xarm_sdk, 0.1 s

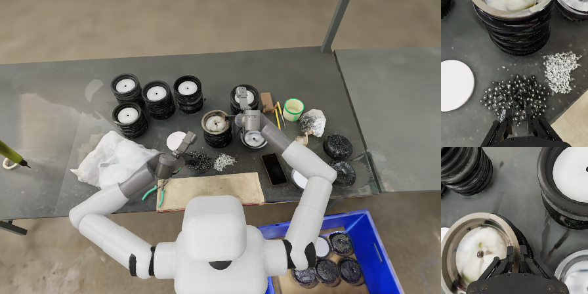R 644 -66 141, 59 31 -74, 17 -95 -27, 9. L 464 108 97, 54 -35 -77, -54 -84 0, 19. Camera -116 -9 1202, 49 -1 -87, -4 -100 -2
right.set_servo_cartesian([644.2, -66.0, 141.2, -160.2, -38.0, -2.6])
right.set_gripper_position(102)
left.set_servo_cartesian([464.1, 107.8, 97.4, 179.8, -39.9, -32.6])
left.set_gripper_position(221)

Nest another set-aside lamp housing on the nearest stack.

right.set_servo_cartesian([644.2, -66.0, 141.0, -160.1, -38.0, -2.6])
right.set_gripper_position(0)
left.set_servo_cartesian([464.0, 107.8, 97.4, 179.8, -39.9, -32.6])
left.set_gripper_position(235)
